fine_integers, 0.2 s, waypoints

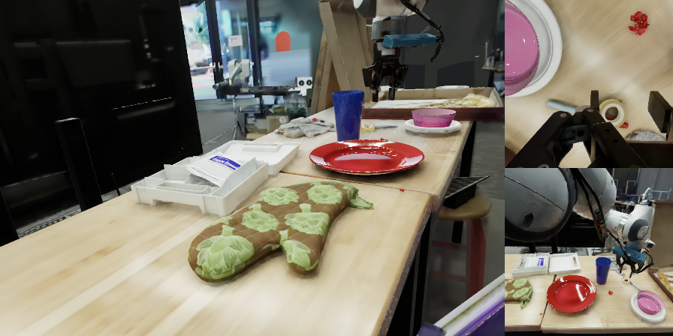R 568 -263 116, 0 4 -100, 29 96 4, 52. Camera -78 585 270, 82 -47 -32, -52 -85 -9
56819,-26303,11572,-4648,-31011,-576,5202

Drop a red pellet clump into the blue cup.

53297,-25171,10081,-1429,-32212,-459,5239
